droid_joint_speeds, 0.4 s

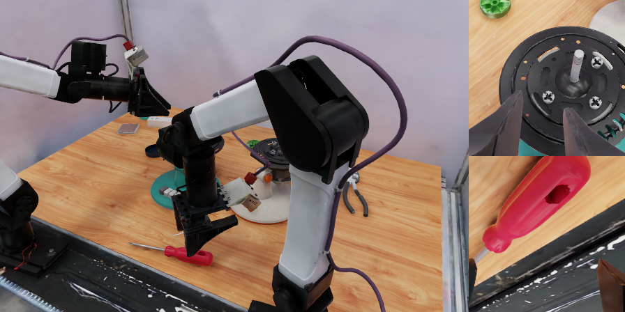R joints 63 90 58 -59 2 113, 97 -52 71, 2 -3 -100, -76 -65 1, 73. L joints -10 74 44 14 42 11, 353 131 221, 58 -79 -21, -81 -59 1, 25. Camera -369 -308 585, 81 28 -52, 33 -94 1

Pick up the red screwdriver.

[-0.01, 0.15, -0.19, 0.34, 0.00, 0.05, 0.28, 0.00, 0.00, 0.00, 0.00, 0.00, 0.00, 0.72]
